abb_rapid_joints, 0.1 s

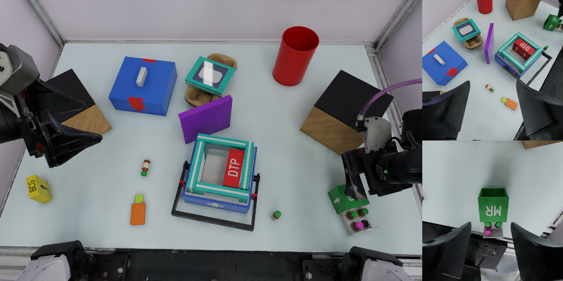R joints -12 62 48 -60 -9 -26, 186 -335 118, 30 9 -95, 26 -96 0, 67. L joints 10 58 75 -62 57 40, 225 220 334, 54 -76 -37, -81 -58 0, 76. Camera 0 -2 707, 45 2 -89, 2 -100 -1
T_ROB_R: MoveAbsJ [-12.5,62.5,48.5,-59.9,-8.6,-26.1], vmax, fine, tool0;
T_ROB_R: g_MoveTo 67.1;
T_ROB_L: MoveAbsJ [9.9,58.1,75.2,-62.1,56.5,39.7], vmax, fine, tool0;
T_ROB_L: g_MoveTo 75.8;

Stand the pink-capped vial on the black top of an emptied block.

T_ROB_R: MoveAbsJ [-18.6,48.1,42.0,-63.9,-9.3,-20.1], vmax, fine, tool0;
T_ROB_R: g_MoveTo 26.1;
T_ROB_L: g_MoveTo 76.2;
